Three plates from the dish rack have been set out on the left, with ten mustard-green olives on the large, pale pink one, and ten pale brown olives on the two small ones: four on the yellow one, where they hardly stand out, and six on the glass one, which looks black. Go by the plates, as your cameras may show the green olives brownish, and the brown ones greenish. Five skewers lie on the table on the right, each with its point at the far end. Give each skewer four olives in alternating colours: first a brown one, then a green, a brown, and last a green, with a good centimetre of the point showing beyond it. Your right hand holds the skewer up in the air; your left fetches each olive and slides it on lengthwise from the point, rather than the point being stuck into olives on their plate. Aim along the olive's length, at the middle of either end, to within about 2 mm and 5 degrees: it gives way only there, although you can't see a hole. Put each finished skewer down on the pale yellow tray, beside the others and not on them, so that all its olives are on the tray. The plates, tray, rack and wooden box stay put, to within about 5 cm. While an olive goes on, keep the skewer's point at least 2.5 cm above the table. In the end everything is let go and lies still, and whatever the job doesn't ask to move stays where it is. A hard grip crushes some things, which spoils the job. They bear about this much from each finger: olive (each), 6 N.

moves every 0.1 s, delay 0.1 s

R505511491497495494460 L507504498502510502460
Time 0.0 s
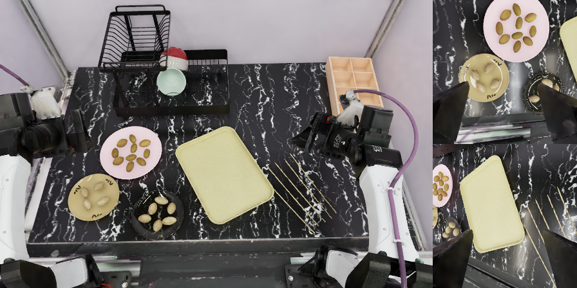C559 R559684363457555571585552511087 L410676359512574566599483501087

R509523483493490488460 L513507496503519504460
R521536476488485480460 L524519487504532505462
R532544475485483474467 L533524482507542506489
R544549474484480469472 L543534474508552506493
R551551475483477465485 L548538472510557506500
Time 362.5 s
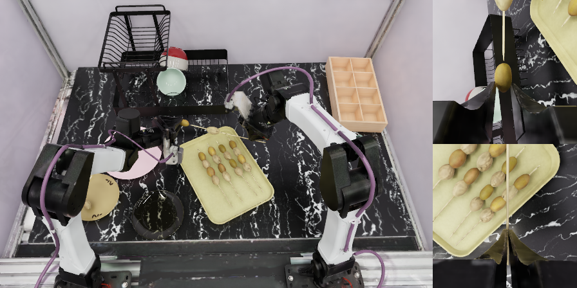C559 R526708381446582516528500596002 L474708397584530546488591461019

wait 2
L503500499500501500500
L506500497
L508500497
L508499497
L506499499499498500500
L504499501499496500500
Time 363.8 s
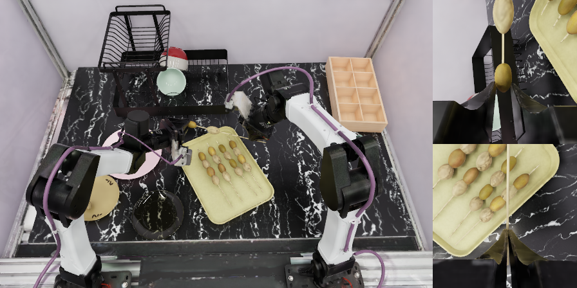C559 R526708381446583517529499596001 L480708396583531546488591460019

L499500498
L499500498
L499499498
L499500497
L499500497
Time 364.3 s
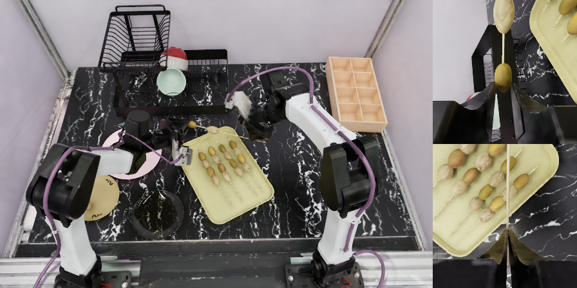C559 R526708382446583517529499596001 L480708396583530547489591460019

L499500497
L499500498
L499499498
hold
hold
hold
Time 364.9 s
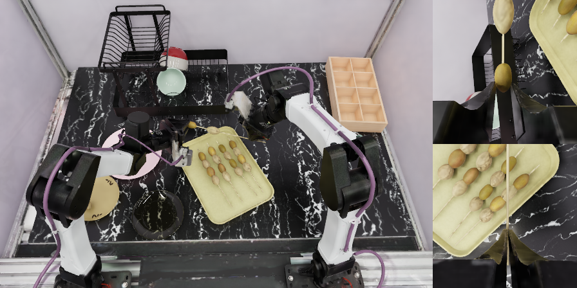C559 R526708381446583517528499596002 L480708396583530547489591461019

hold
hold
hold
hold
hold
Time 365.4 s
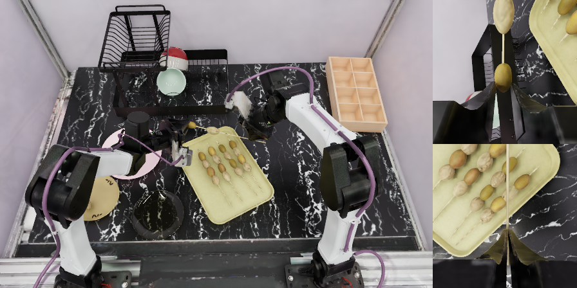C559 R526707381446582516528500596002 L480708395583531547489591460019

R500500500 L500500501
R499500500 L500500501500499500500
L504499501
R500500500501500500500 L507499500500498500500
L515499498
L523499495
L531498492
R498499500 L538497488
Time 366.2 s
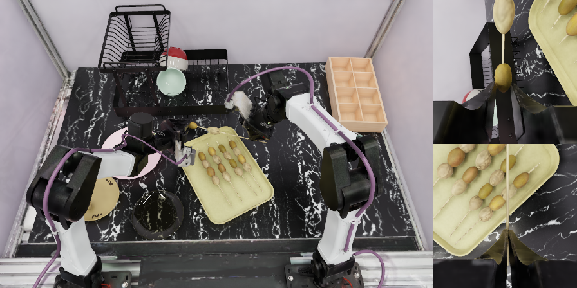C559 R527708381447583517529499596001 L481709396580532551490590458019

R496498500 L545495485502504498500
R494497501502499503500 L551494483502506497500
R491495502502498504500 L557493480502509496500
R489493503503498505500 L562491478503511495500
R488491505504498505500 L564490477503514494500
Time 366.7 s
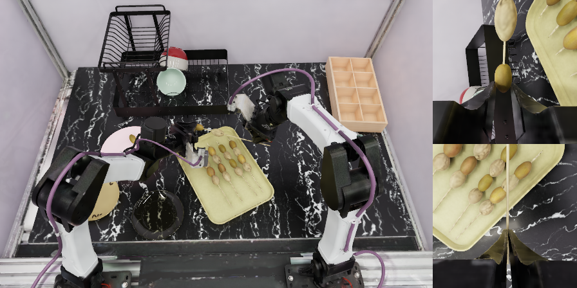C559 R529710380450585515531501595002 L487710394574536556490589457019

R489491506504498505500 L561490480503513494500
R492492506504499504500 L548492486503511495500
R493493505503499503500 L541493489503511495500
R494493503502499503500 L537493489503511495500
R495494502 L534494489502511495500
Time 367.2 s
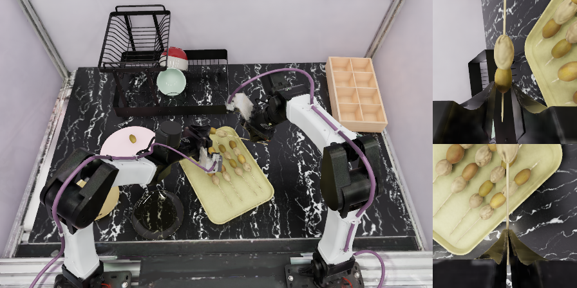C559 R527709381447583516529500596002 L497709390576535554489590458019

R496495501 L534494489502511495500
R496495501 L533494489502511495500
R496495501 L533494489502511495500
R497495501 L533494489502511495500
R498496500 L529494490503511495500
R500497499 L519492493503508496500
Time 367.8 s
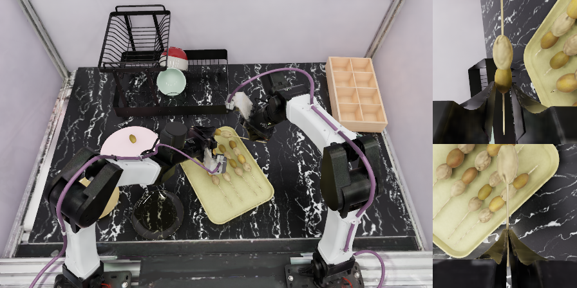C559 R526708382445582517529499596002 L502709389579534551489590458019

R501498499 L509492497502505497500
R502499499 L505492498502504498500
R502500498 L504494498501503498500
R503501498 L502496499
R503502498 L501497500
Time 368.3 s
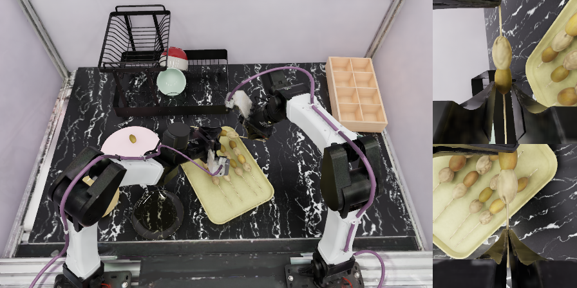C559 R525707382444581517528499596001 L505708387582531548489591459019

R503503499 L500498501
R503503499 L499498501
R503503499 L499498502
R503503499 L499498502
R503503499 L499498502
R503503499 L499498502
R503503499 L499498502
R503503499 L498498502
R502503499 L498499502
R502503499 L498498500501499500519
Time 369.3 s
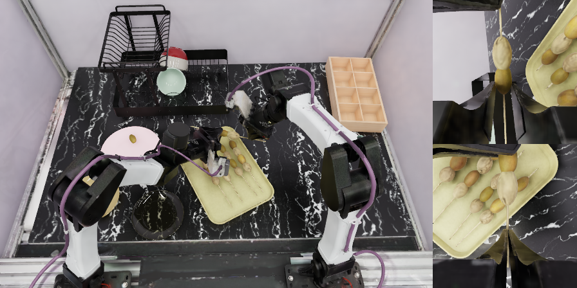C559 R525707382444581517528499596001 L506708387583531547489591460019

R503503499 L497497499501499501519
R503503499 L490498496499495501515
R508503500499502498500 L474505498496488505500
R509503501 L453510496491477506500
R507502501500502499500 L438514490486469508500
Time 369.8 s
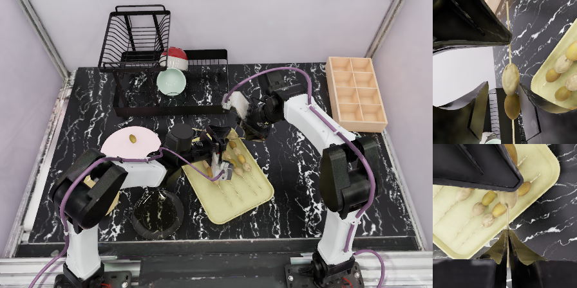C559 R523707381444581516526499597002 L511703382588525540490592463038

R506502502500501501500 L420525484479456509500
R505501502501501503500 L406536481473447510500
R505501502502501505500 L392547477467438510500
R503500500502500507500 L382553474464433509500
R503498500502500507500 L377552472464430506500
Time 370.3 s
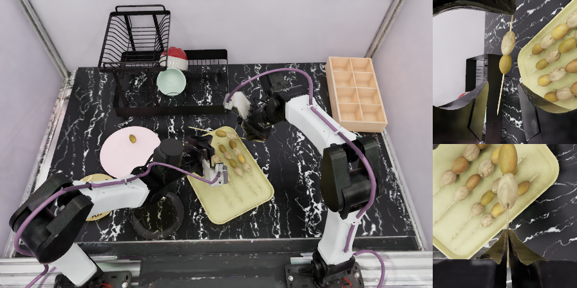C559 R524708381442580517527499596002 L496700372572533561507584446038

R503496500503500508500 L374552468464428504500
R503498500502500506500 L373551465466428501500
R504499499502500505500 L374549462467429499500
R503499500501500504500 L374547460470430497500
R502499500501500503500 L374544459472430495500
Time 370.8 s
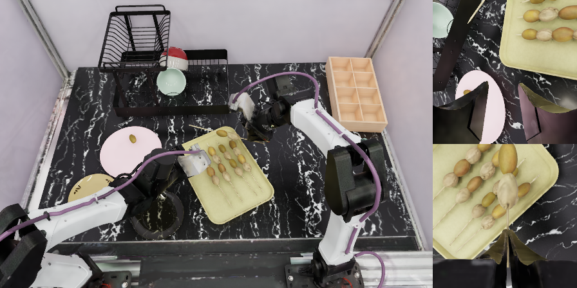C559 R525708381438576519528499596002 L470705363535553577554555437038

R502499500 L374542459475430493500
R502499500 L377540456477432491500
R503499499 L380538454481433489500
R503499500 L384536452484434488500
R502499500 L390535451487435487500
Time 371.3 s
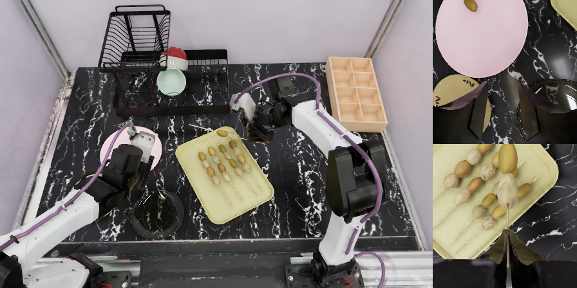C559 R525708381436575519528499596002 L438710357500566575596521480038

L396536450490437486500
L410538451490442488500
L424540451490448490500
L447540455488461495500
L462540457487470498500
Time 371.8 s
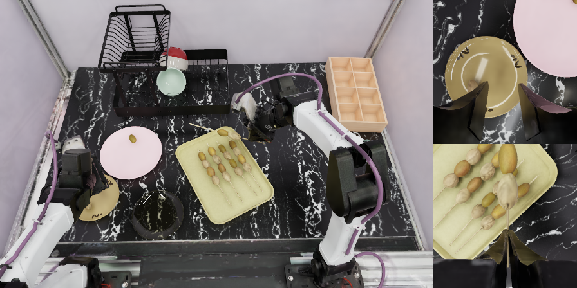C559 R525707381436574519528499596002 L410714351475570566591494541038

L472535461487479502500
L475530464486484505500
L475526466487486507500
L475525467487487508500
L474524467486487508500
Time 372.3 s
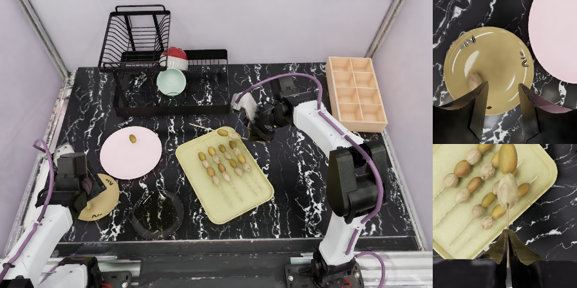C559 R525707381436574519528499596002 L408717349473573563585487551038

L474524467486488509500
L475521470487489509500
L478515475489491509500
L482507482493493508500
L486502489496494507500
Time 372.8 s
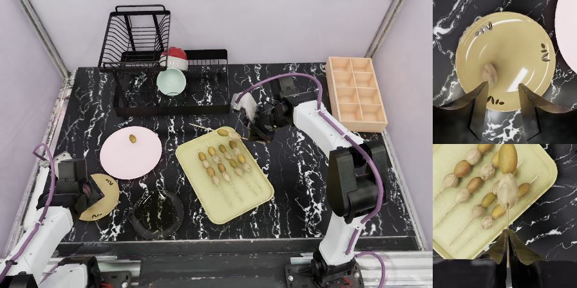C559 R525707381436574519528499596002 L405723343468578554582494557038

L490500494498496505500
L493498498499497504500
L496498500
L499498501
L501498502
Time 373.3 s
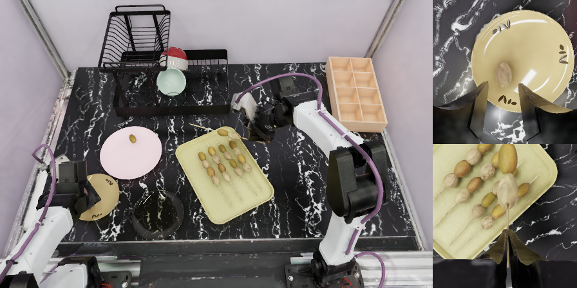C559 R525707381436574519528499596002 L401724340461577550579501561038

L502499503
L502499503
L502499503
L501498503
L502498503
